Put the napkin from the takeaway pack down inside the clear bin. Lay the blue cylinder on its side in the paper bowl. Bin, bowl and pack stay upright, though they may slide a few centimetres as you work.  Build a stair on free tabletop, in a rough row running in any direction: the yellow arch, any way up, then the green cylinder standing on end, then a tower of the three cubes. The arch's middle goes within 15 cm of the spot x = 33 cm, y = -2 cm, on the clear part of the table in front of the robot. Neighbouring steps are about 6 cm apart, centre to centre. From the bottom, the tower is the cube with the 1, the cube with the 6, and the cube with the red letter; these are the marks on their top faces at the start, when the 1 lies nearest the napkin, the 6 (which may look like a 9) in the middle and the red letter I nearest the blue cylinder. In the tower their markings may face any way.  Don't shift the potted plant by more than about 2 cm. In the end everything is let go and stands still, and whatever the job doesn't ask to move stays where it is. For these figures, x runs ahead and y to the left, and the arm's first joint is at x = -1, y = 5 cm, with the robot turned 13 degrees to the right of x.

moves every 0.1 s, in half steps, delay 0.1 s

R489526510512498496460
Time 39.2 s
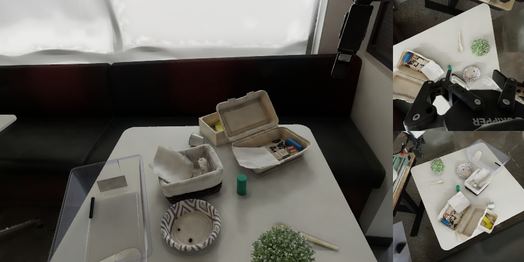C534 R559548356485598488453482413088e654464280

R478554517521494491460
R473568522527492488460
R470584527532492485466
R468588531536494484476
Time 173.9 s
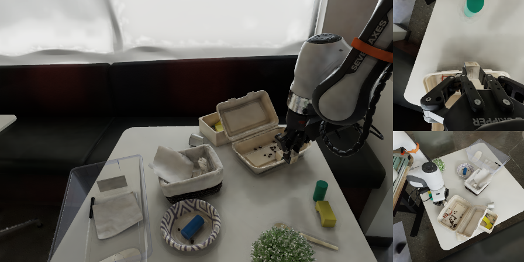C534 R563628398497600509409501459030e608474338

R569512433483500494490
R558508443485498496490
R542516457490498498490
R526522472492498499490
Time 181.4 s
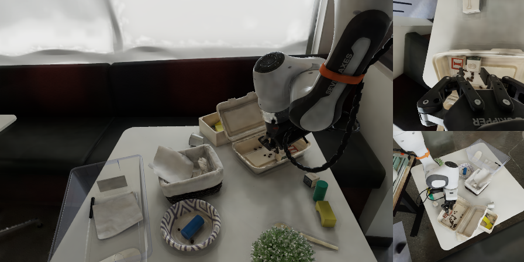C534 R561633415527593526411534469042e588483339

hold
R498510500500502502500
R498520500
R498524500
R498530502
R495534505
R493538505
R493540507
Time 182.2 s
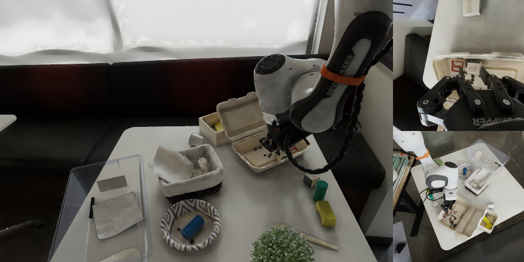C534 R562634413527593526411535469042e588484339

R491540509
R492536513
R490530516
R491524518
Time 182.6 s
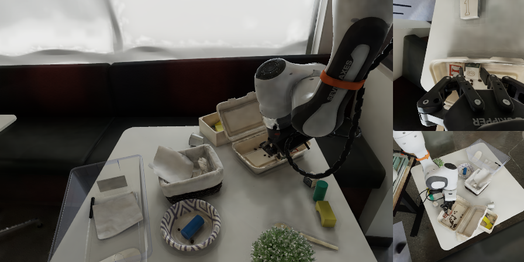C534 R563637412527593525411534469042e587485340

R489520520
R489518520
R491516518
R494514511
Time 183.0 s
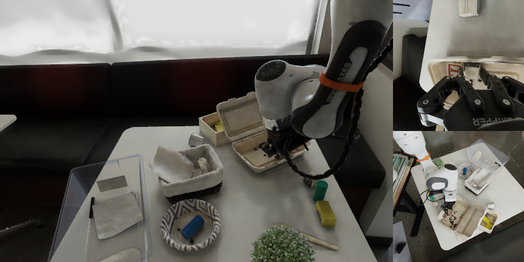C534 R562639414526593526411534470042e586487341

R495508505
R498506500
hold
hold
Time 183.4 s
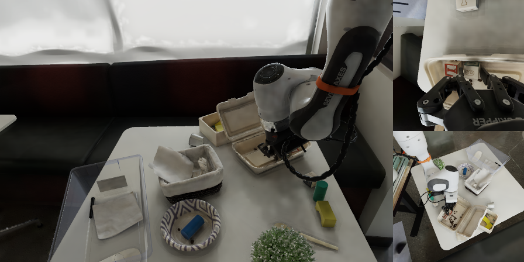C534 R561640415526593526411534470042e585488342

R500494498
R500492498
R502494498
R502494498
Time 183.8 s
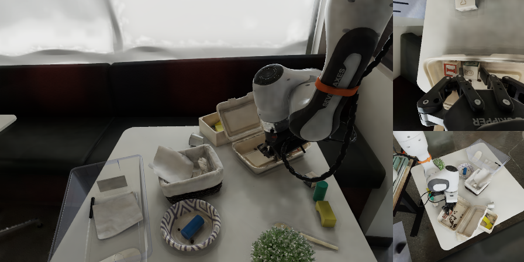C534 R561640415526593527411534470042e585488342

R502494498
R502494498
R502494498
R502494498
R501496496
R503498495
R503498495
R503500495
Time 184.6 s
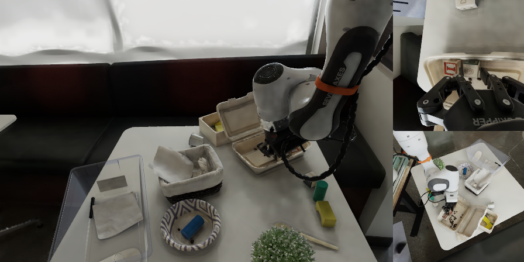C534 R561640415526593527411534470042e585488342

R503500495
R503500495
R503500495
R502498498
R500498498
R498500498
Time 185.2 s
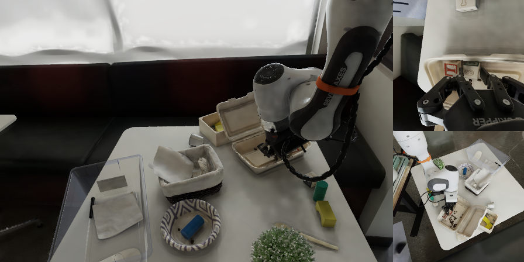C534 R561640415526593527411534470042e585488342

R493500497
R491502495
R485500494
R481500493
R476500491
R474500492
R479496495
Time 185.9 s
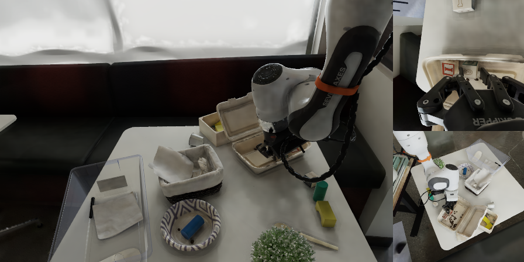C534 R559639413526593527411534469042e585488341

R481494497
R488482502
R492470503
R496470501496502513500
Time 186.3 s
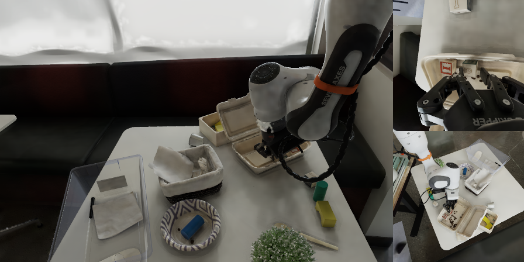C534 R558637413526593527411534469042e586486340

R497476494489500524500
R500482490483496535500
R504486489480494541500
R507486491481492545500
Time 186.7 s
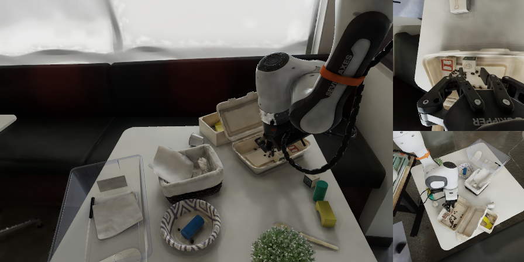C534 R557634413515596523408522468042e593483342

R505486491481492545500
R499488494487492534500
R495490497493494521500
R490494500498496512500
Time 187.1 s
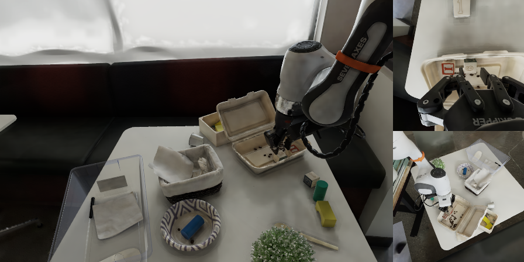C534 R560633412498599515407504464042e603481346

R483496496499498508500
R482498499499498508500
R486498502501500506500
R495498505
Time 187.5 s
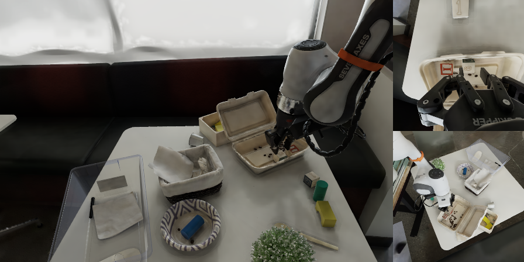C534 R558632411496599515407501463042e605481346

R499500504
hold
hold
R502502502
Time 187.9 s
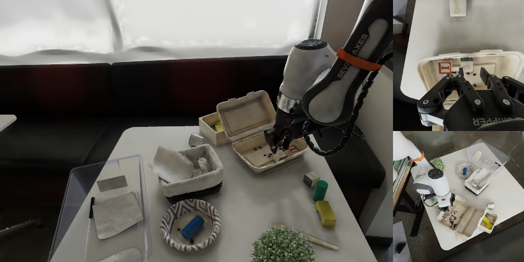C534 R558632412495599515407500463042e605481346

R502502502
R502502502
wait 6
R504514501502498502500
R509522503502496502500
R509526503
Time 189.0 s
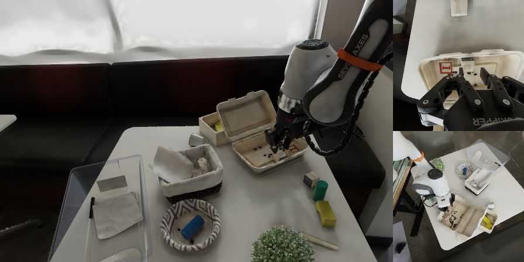C534 R559633412494599516407500464042e605481347

R505530503
R499530504
R495528505
R493528507
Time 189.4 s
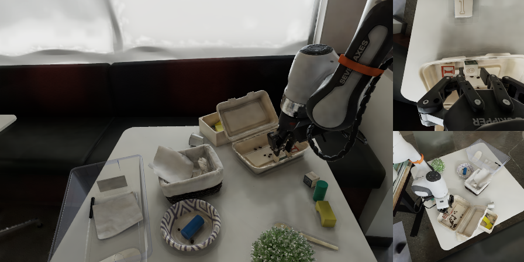C534 R560636411493599515407499463042e604482348

R492528511
R490528514
R490524516
R490518516
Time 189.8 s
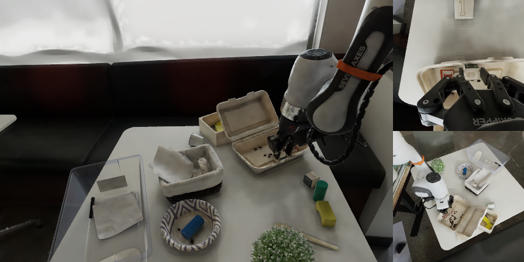C534 R560638411493599515407499463042e603484349

R490514516
R492510513
R492510513
R492510513
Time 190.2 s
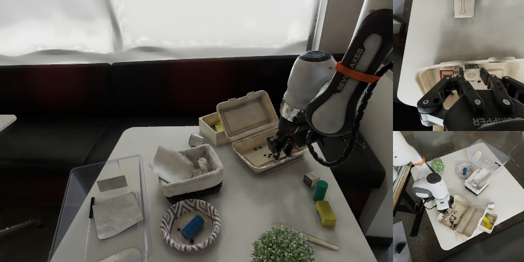C534 R560639412493599515407500463042e603485350

R494510511
R495508507
R496504503
hold
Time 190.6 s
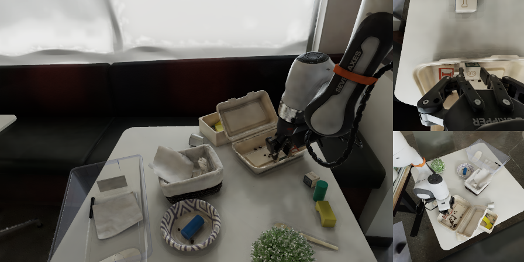C534 R559640413493599516408500461042e602486351

hold
hold
R502496498
R502496498
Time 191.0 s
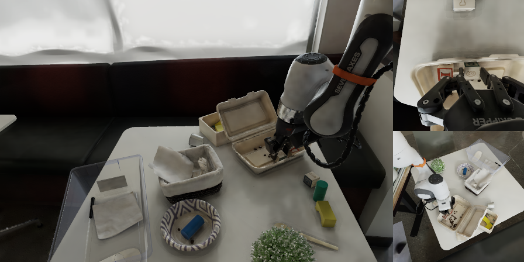C534 R559640413493598516407500462042e602486351

R502498498
R502498498
R502498498
R502496498
R504498497
R504498497
R504498497
R502496498
R502496498
R502496498
R502496498
R502496498500498500460
R502498498500498500460
R502498498500500500462
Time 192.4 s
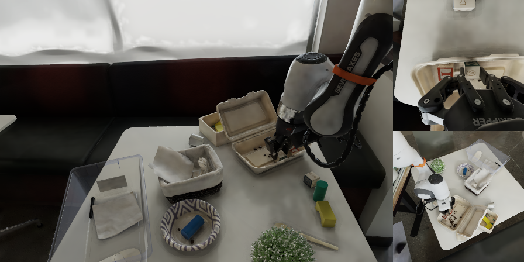C534 R559640413493598516407500462030e602486351

R503498495500500500470
R503498495500500500470
R502498498500500500470
R502458500
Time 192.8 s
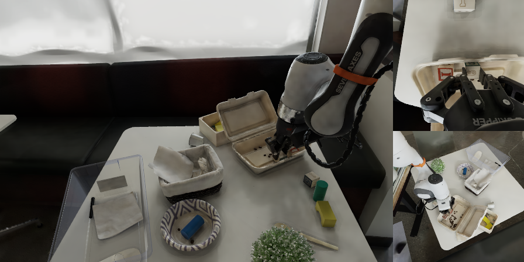C534 R559640413493598516408500462030e602486351

R500418502
R515400480496500499490
R530398455491500497490
R548436430485498496490
